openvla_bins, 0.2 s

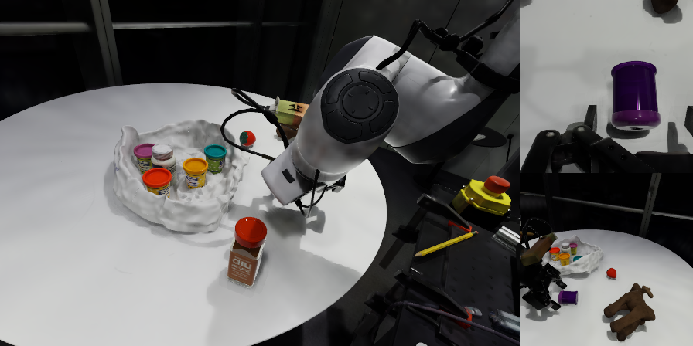R 87 25 560, -1 25 97, 98 19 -4, 80. Camera 366, 14 -80 -58

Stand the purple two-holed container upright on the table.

128 129 128 143 132 128 243
